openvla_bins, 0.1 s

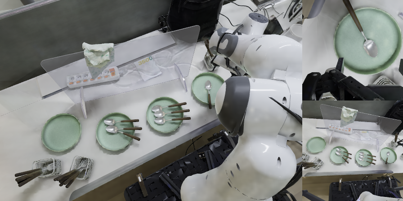R 357 -131 973, -6 47 88, -81 -54 23, 89. Camera 1039, 0 -38 -92

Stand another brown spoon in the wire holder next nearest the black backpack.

127 136 127 135 127 116 255
